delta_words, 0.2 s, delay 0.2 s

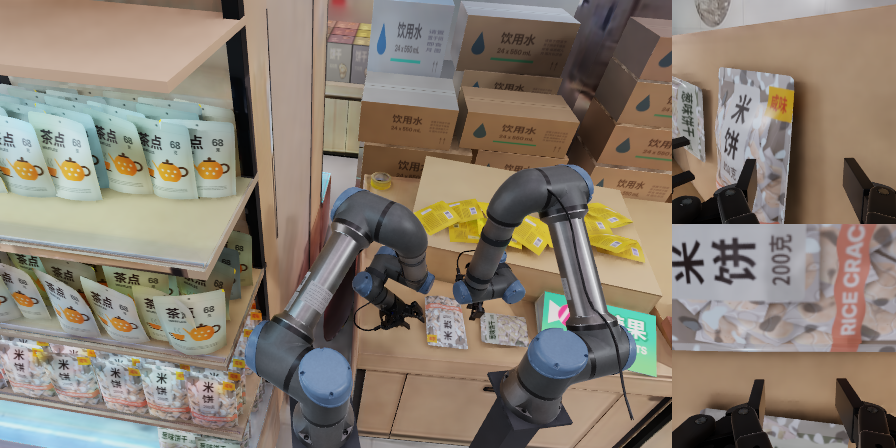R 581 1278 1045, -1 100 0, 7 0 100, 49. L 359 1282 990, 72 70 1, -70 71 5, 60. Camera 1165, 3 64 77, 100 -5 0

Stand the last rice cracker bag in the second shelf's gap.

R right 0 tipaway 0 open 1 L right 40 up 11 away 54 tipnear 2 ccw 3 tipright 16 open 1
